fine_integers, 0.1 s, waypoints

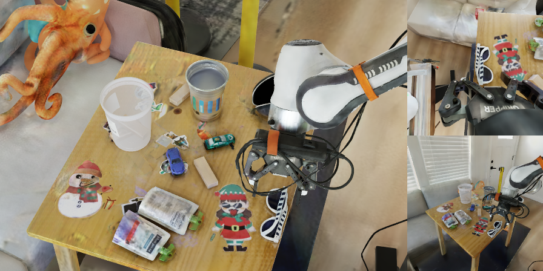R 463 155 13, 3 50 -87, 100 -9 -1, 88. Camera 488 948 1195, 10 -62 -78, -99 -16 0
46336,15525,1336,-20165,-18409,-5300,8800

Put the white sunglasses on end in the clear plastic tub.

46264,15743,1161,-19835,-18768,-5356,8800
